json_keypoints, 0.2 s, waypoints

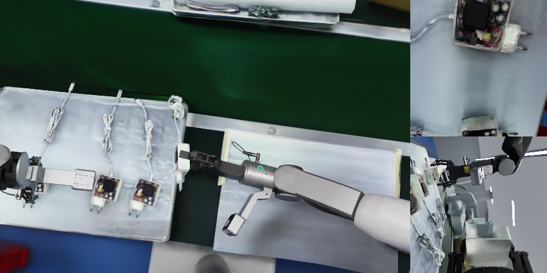R 309 120 168, 8 97 21, 15 -22 96, 59. L 221 475 79, -1 21 -98, -100 -6 0, 69. Camera 193 56 981, 21 3 -98, 13 -99 0
{"right": {"points": [299.3, 3.4, 143.1, 303.0, 129.0, 130.4, 315.2, 111.6, 206.4]}, "left": {"points": [223.0, 450.5, 196.5, 177.0, 472.5, 79.1, 265.8, 478.2, 79.1]}}

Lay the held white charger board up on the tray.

{"right": {"points": [299.3, 3.4, 143.4, 306.2, 124.5, 150.2, 312.1, 116.1, 186.7]}, "left": {"points": [222.9, 449.3, 205.2, 176.1, 471.0, 87.8, 266.3, 477.0, 87.8]}}
